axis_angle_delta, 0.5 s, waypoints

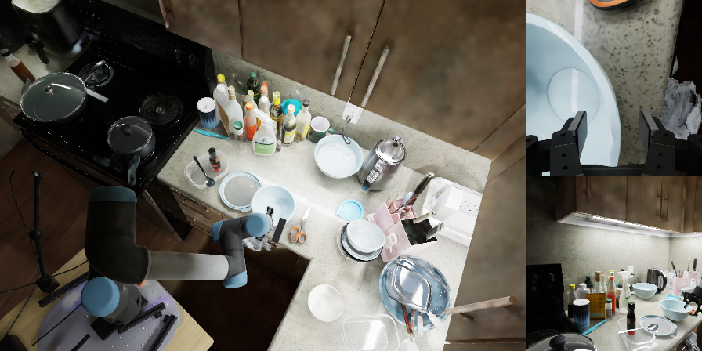R 590 -231 79, 34 11 -93, -89 -29 -36, 43. Camera 232 -497 1392, 35 29 -89, 65 -76 1

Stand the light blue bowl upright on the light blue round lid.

position: -0.1 0.3 -0.5; rotation: 0.12 0.98 0.17 0.5; gripper: 0.0
